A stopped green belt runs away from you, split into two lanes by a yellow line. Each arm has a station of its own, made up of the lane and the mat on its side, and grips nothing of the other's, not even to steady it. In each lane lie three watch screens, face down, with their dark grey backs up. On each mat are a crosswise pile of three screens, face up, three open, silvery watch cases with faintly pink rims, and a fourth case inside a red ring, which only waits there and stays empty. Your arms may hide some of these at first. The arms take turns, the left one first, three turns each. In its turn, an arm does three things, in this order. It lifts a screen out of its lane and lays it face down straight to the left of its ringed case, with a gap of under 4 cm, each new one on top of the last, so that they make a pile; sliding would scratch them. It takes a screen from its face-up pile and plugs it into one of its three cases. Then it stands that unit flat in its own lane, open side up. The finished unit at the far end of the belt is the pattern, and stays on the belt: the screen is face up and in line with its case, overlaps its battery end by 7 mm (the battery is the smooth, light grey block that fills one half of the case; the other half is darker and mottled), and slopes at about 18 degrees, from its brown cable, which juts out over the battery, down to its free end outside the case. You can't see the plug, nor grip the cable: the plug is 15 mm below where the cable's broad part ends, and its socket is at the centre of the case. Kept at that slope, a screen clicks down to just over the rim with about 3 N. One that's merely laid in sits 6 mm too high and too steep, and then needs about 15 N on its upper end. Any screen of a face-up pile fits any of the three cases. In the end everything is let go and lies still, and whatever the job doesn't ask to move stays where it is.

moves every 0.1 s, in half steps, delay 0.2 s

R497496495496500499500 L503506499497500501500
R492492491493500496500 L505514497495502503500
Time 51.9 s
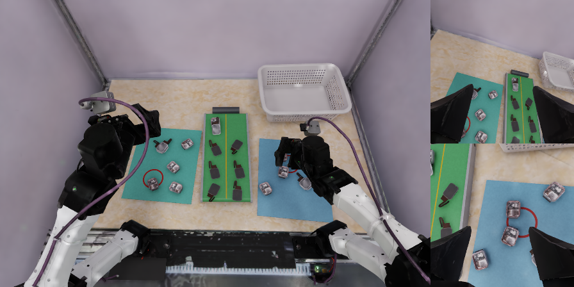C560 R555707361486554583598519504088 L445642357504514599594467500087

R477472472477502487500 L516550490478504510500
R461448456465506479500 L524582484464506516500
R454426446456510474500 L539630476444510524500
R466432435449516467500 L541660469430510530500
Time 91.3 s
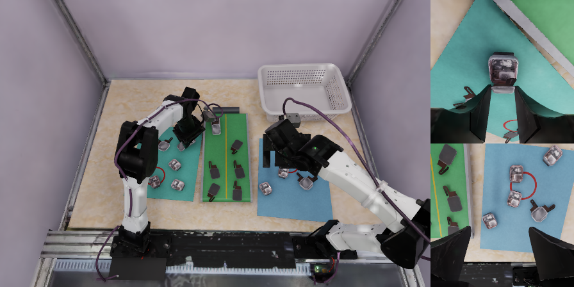C560 R546696348503580560600499497088 L461735388508599511561504421033

L483602461472502514490
L483604461471500514490
L483602461473502513490
L483604461474502509490
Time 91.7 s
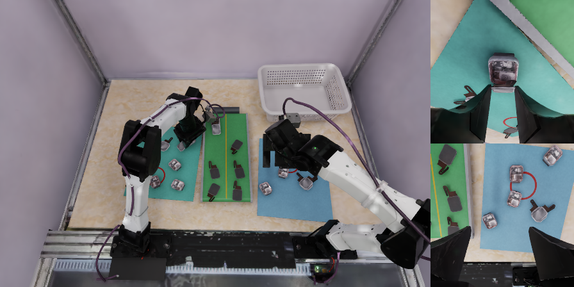C560 R546696348503580560600499497088 L461736388502600509562506421033

L483604461475502507490
L483606461475502505490
L500500500500500500490
hold
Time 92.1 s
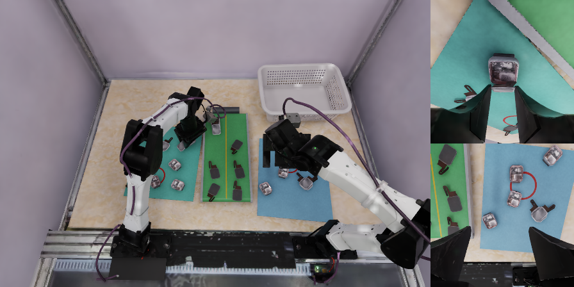C560 R546696348503580560600499497088 L461736388501600508562506422033

L497510497
L497512495
L499510496
L499510497
L499508496
L499508497
L499508497
L499508497
L499508496
L499508496
L499508497
L499508497
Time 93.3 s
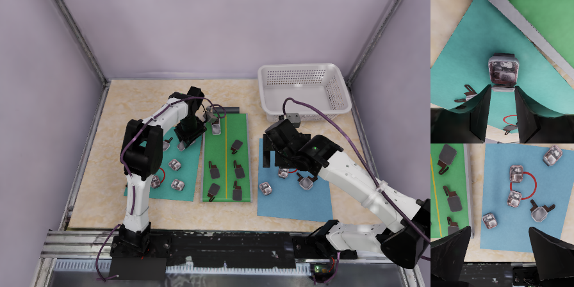C560 R546696348503580560600499497088 L461735388500600508562506422033

L499508496
L499508496
L500508500499500497518
L501508503499500496518
L503508505502500494515
L505496510507500492500
L505488516512502487500
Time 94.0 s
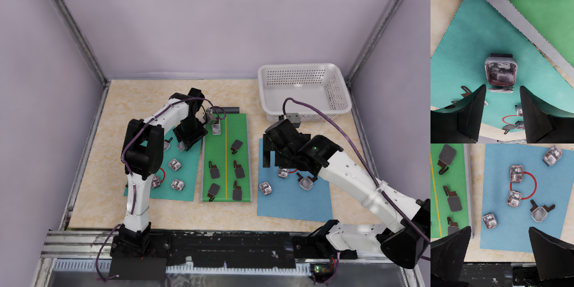C560 R546696348503580560600499497088 L461738386499600505562504421049

L503488516516502482500
L503490516519502481500
L506492514519502479500
L506492514514502481500
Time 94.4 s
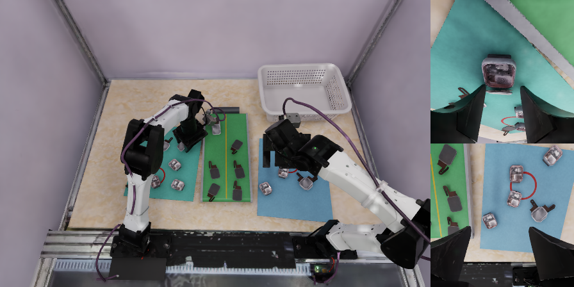C560 R546696348503580560600499497088 L461738386500600507562506422050

L507494513509504484500
L507494513507504485500
L507494513508504488500
L506494514508504488500
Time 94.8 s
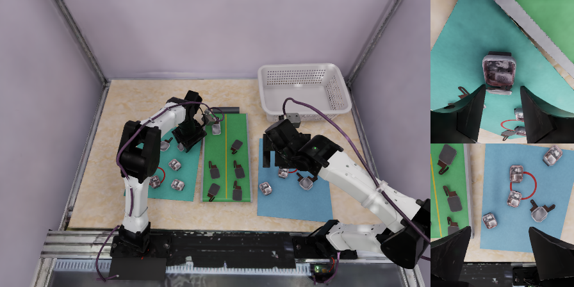C560 R546696348503580560600499497088 L461738386503599510562506422050

L507494513508504488500
L507494513508504488500
L507494513508504488500
L506484514507504485500
L507476517505504483500
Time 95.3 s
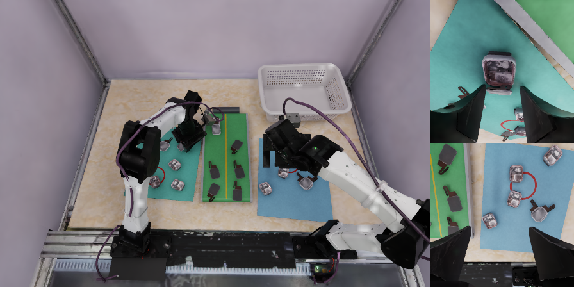C560 R546696348503580560600499497088 L461738386503599510562506422050

L508476521505504478500
L508476528503502476500
L508474528505502478500
L509474530508504482500
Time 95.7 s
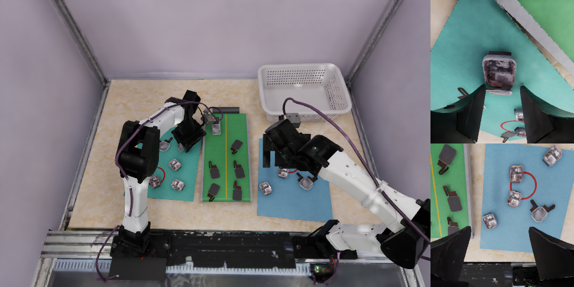C560 R546696348503580560600499497088 L460738386507599508563502422050

L511472531511504485500
L511472531513504485500
L511472531513504485500
L511472531513504485500
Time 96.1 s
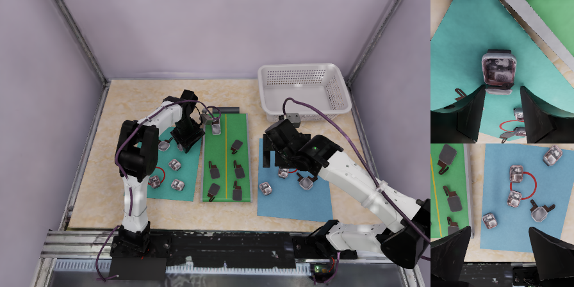C560 R546696348503580560600499497088 L460738385509599506563499422050

L511472531512504487500
L509474530513504492500
L507478523512502495500
L504484514509502497500
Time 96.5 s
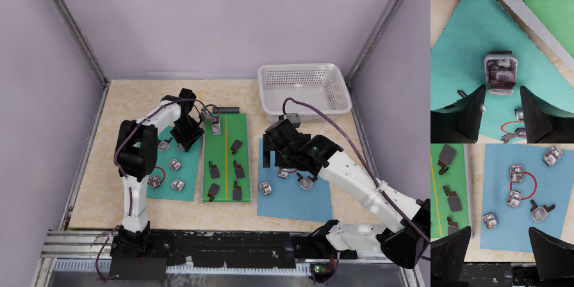C560 R546696348503580560600499497088 L461737387514599507562497422050

L501488504
L499488502
L498490499
L497496495
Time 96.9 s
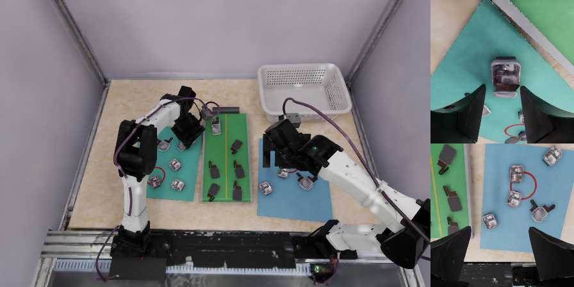C560 R546696348503580560600499497088 L462736390516598511561499421050

L496502492
L496506492
L496508492
L497506495
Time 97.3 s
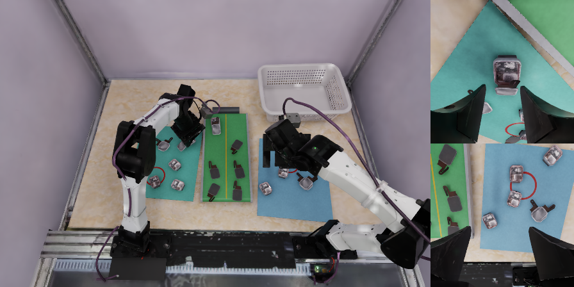C560 R546696348503580560600499497088 L462734390516598512561500421050

L497504497
hold
hold
hold
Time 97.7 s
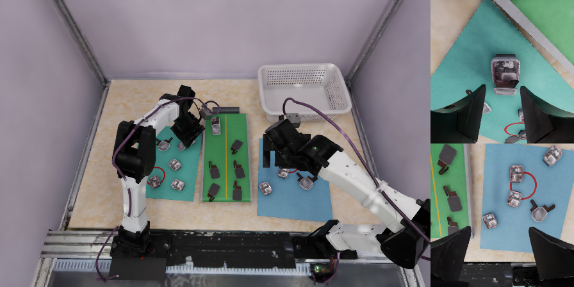C560 R546696348503580560600499497088 L462735389516598511561499421050

L497506497496496505500
L494512492495496509500
L494510492495496509500
L495516490495496511500
L495522488493494510500
L497522489493494510500
L497522489491496508500
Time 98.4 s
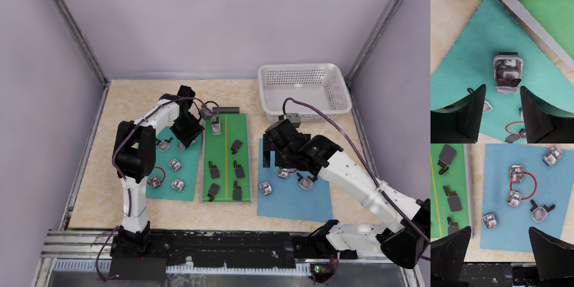C560 R546696348503580560600499497088 L461735389513598512562501421050

L500522487492496506500
L502522488492498506500
L502522488492498506500
L502522488492498506500
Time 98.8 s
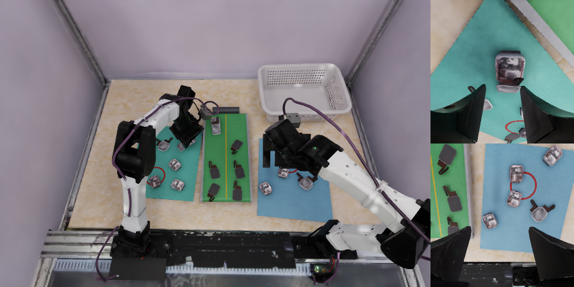C560 R546696348503580560600499497088 L460735389512599512563502422050

L503520490492498504500
L505518491492500504500
L506510495
L504500501
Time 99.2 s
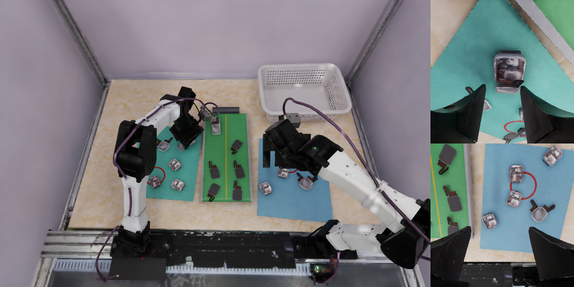C560 R546696348503580560600499497088 L459738388509599509564501423050

L503494505
L502494507
L502496507
L501498504
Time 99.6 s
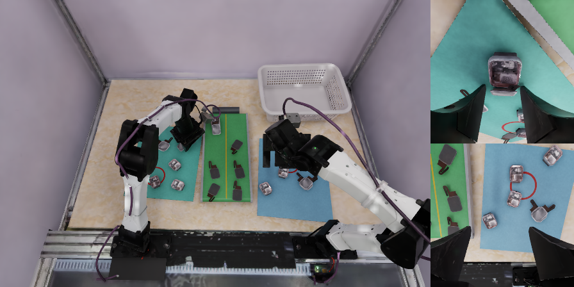C560 R546696348503580560600499497088 L460738387509599508563501423050

hold
hold
L504500501503500499493
L508500502503500499493
L508500502503500499495
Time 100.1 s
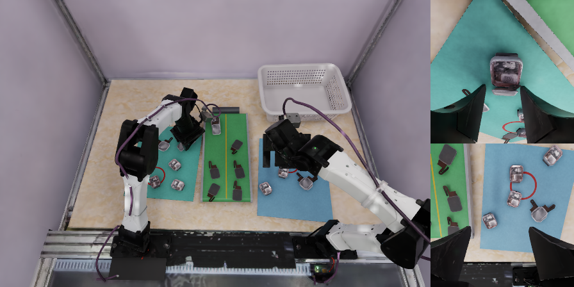C560 R546696348503580560600499497088 L460737388509599508563501423049

L508500502
L506500502
L505500504
L503500503
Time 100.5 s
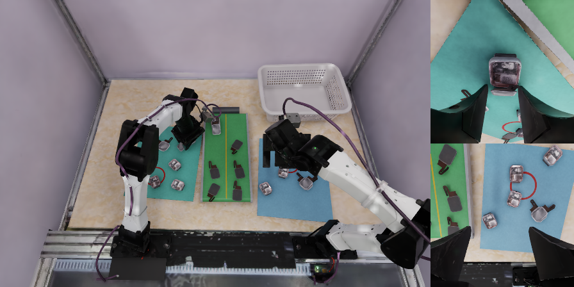C560 R546696348503580560600499497088 L461737388509599508563501422043

hold
hold
hold
hold
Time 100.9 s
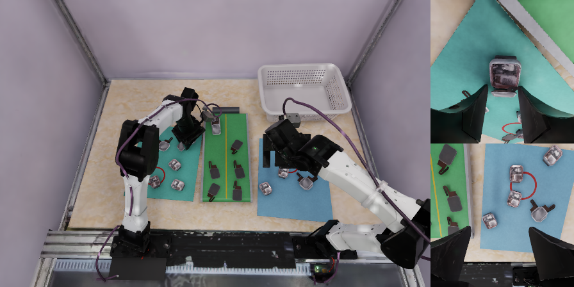C560 R546696348503580560600499497088 L461737388509599510563501423043

hold
L499500496
L499500496
L499500496
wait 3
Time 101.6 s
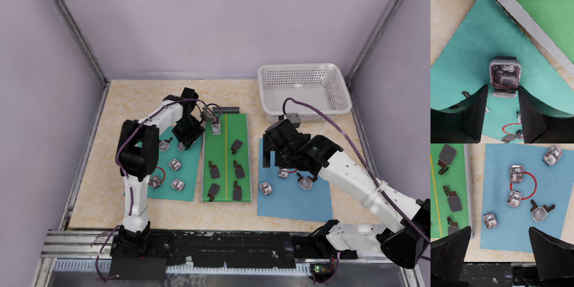C560 R546696348503580560600499497088 L461738388509599509563501423043

hold
L500500500500500500476
L500502500500500500476
L500502500500500500483
L500502500500500500486
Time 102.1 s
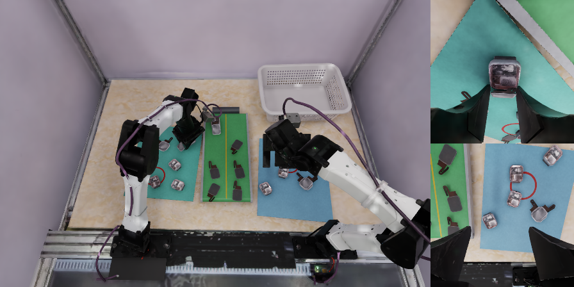C560 R546696348503580560600499497088 L461738388509599509563501423035

L498500499493498508486
L497500497486498517486
L495498496480498525490
L495500496477498528490
L489502488480498523490
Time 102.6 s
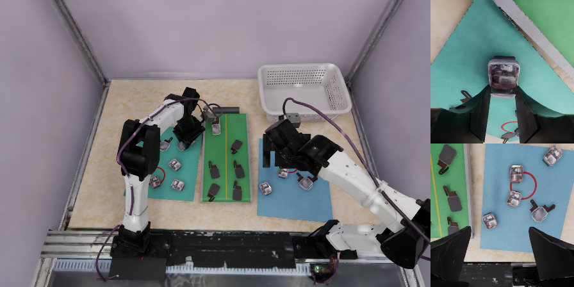C560 R546696348503580560600499497088 L462737388507599507563501423034

L484502483484498518490
L484500485488498511490
L487502488491498508490
L488504490492500506490
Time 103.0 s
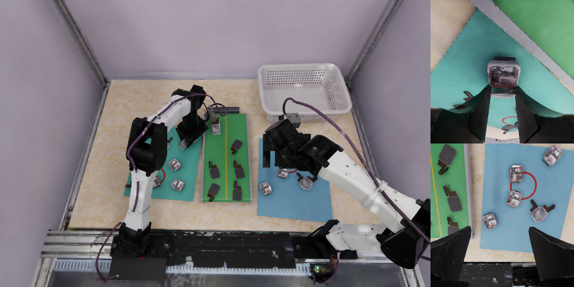C560 R546696348503580560600499497088 L463737389499600502563502423034

L491504495494500506490
L492504498496500505490
L494504498
L495502496
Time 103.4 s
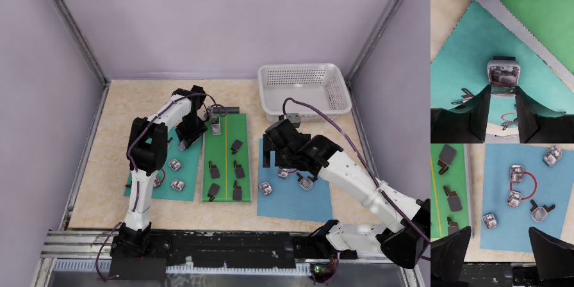C560 R546696348503580560600499497088 L462737388497600499564501423034

L495502496
L495502496
L495502496
L495502496
L495502496
L495502496
L495502496
L495502496
L497502497
L497504497
L497502497
L499504497
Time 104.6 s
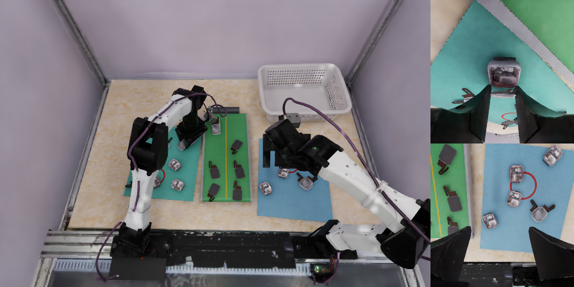C560 R546696348503580560600499497088 L461737388496600499564502423034

L499504497
hold
L499502497
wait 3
L501508498
L501514498
L501516498
L501522498
L501526498
L501528498
L500524500
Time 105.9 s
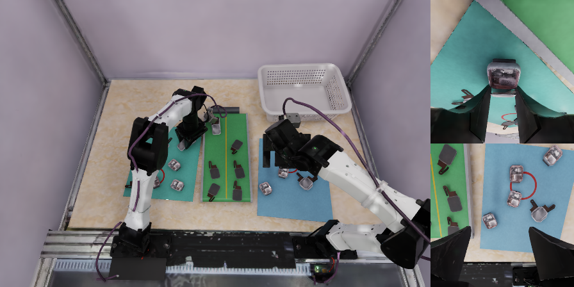C560 R546696348503580560600499497088 L461738388496600499564502423033

L500524500
L500524500
L501524498
L501524498
L501524498
L501524498
L501524498
L501512498498500499514
L501500498498500499512
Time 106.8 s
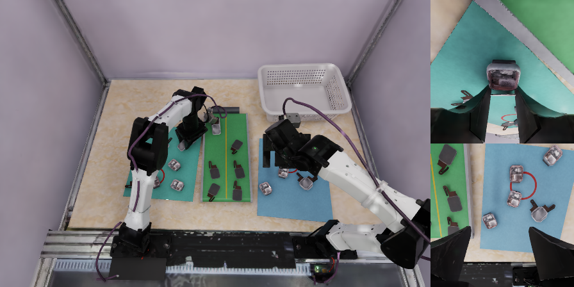C560 R546696348503580560600499497088 L461738388496600499564502423033

L502498501498500499510
L506494500
L511480504500500494500
L514464509503500490500
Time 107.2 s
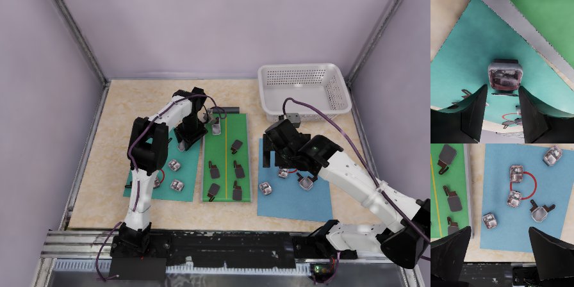C560 R546696348503580560600499497088 L460739387494600498563503423045

L520448517509500484500
L528434530518500476500
L531438535521500473500
L532440537523500472500
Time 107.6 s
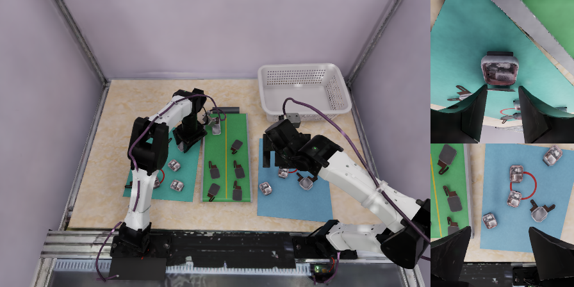C560 R546696348503580560600499497088 L459738384492599494563500423045

L530440539525500474500
L528444538524500476500
L525448535522500477500
L523452532521500479500
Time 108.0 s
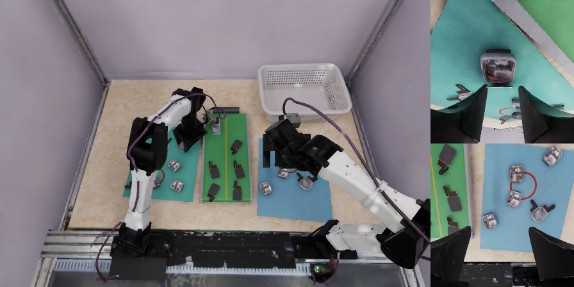C560 R546696348503580560600499497088 L460736385495600495564499423045

L521454532519500481500
L521454532521500481500
L520454531518500483500
L515464526516500488500
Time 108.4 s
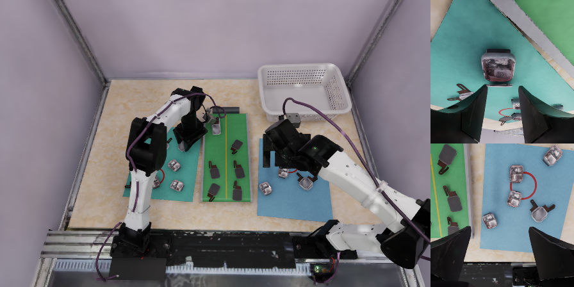C560 R546696348503580560600499497088 L461735385498600496564499423045

L512480516509502492500
L507496511
L505504506
L501506504
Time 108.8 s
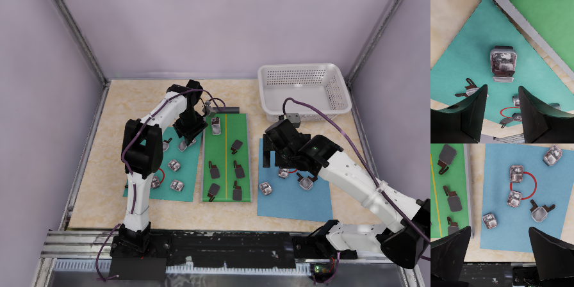C560 R546696348503580560600499497088 L463730388504600504565500424045

L499508502
L498508499
L499510497
L497510497
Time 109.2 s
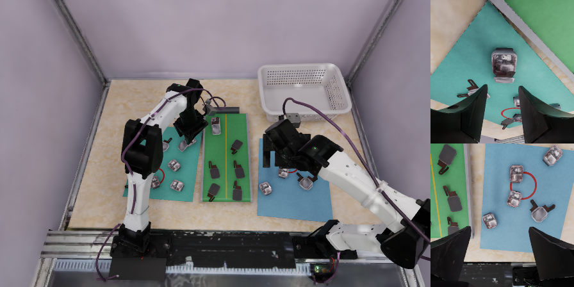C560 R546696348503580560600499497088 L463729389505600505564500423045

L497510497
L499510497
L499510497
L499510497
L499508497
L499504497
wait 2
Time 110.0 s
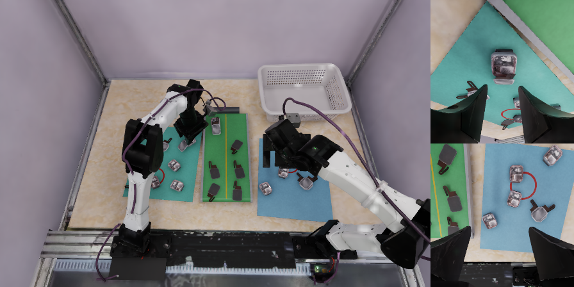C560 R546696348503580560600499497088 L463730389505600504564500423045

hold
L498500499499500502465
L498500499499500502465
L498502499499500502476
L498504499
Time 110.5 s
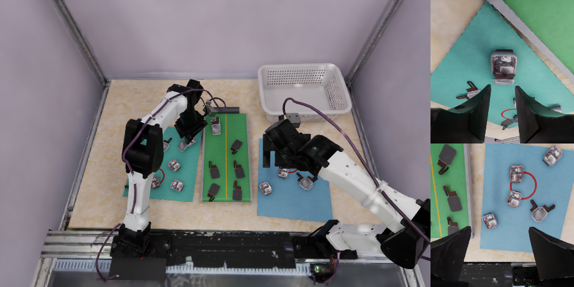C560 R546696348503580560600499497088 L463730389505600504564500423022

L500510500
L501514498497500501500
L501520498
L500524500496500501500
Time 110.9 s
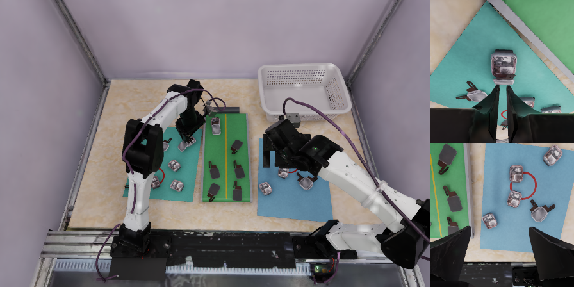C560 R546696348503580560600499497088 L463731389505600504564500423009

L500528500
L500530500
L499528502
L499526502
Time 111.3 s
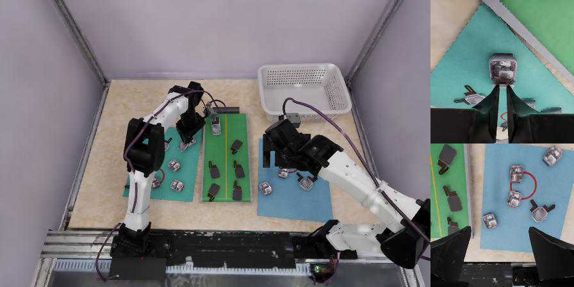C560 R546696348503580560600499497088 L463733389504600502564499423009

L499532502
L499538502
L499544502
L500550500
L500548500
L500548500
L500548500
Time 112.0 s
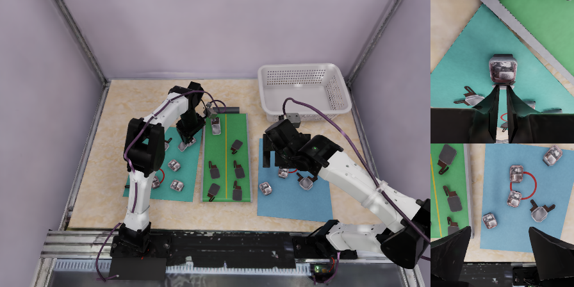C560 R546696348503580560600499497088 L463733389504600502564499423009

L500548500
L500548500
L500548500
L500548500
L500548500
L500562500
L500572500
L500580500
L500584500
L500590500
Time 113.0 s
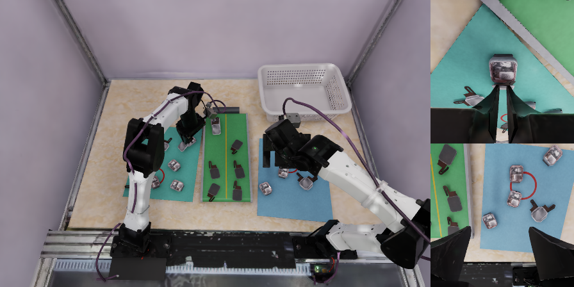C560 R546696348503580560600499497088 L463733389505600503564499423009

L500594500
L500600500
L500606500
L500612500
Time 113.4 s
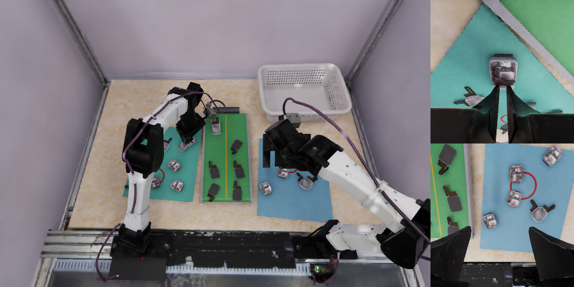C560 R546696348503580560600499497088 L463733389505600504564500423009

L499610502
L501608503
L501608503
L501608503
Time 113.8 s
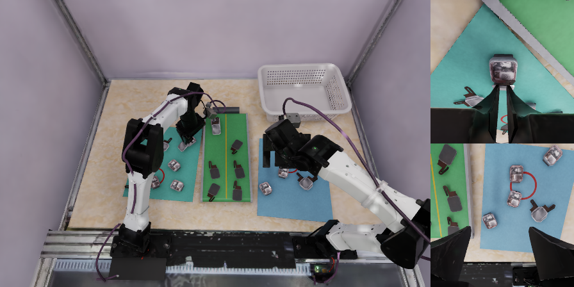C560 R546696348503580560600499497088 L463734389505600504564500423009

L499608502
L501608503
L501608503
L501608503
L499608502
L499616502
L501622503
L499628502
L499628502
L499634502495500503500
L499640502495500503500
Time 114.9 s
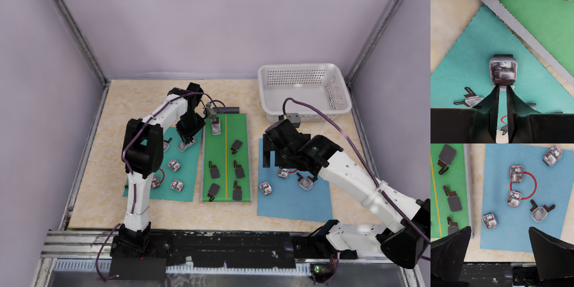C560 R546696348503580560600499497088 L463734389505600505564500423009

L499646502495500503500
L499640502493500502500
L500500500500500500500
L500500500
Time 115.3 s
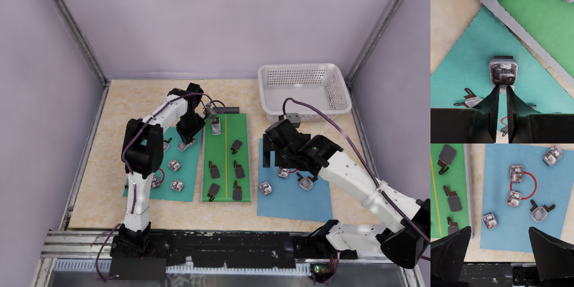C560 R546696348503580560600499497088 L463734389506600505564500423009

L500500500
hold
hold
L500490500500500500538
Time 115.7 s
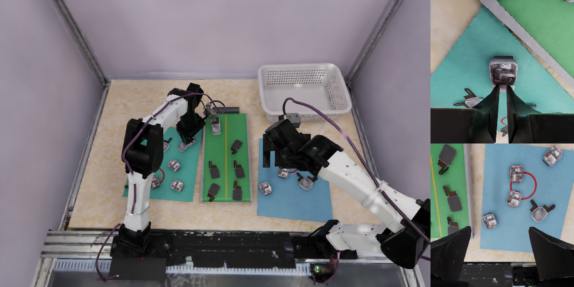C560 R546696348503580560600499497088 L463734389506600505564500423009

L500478500500500500537
L501480496501500498527
L497482495
L495490490499496497500
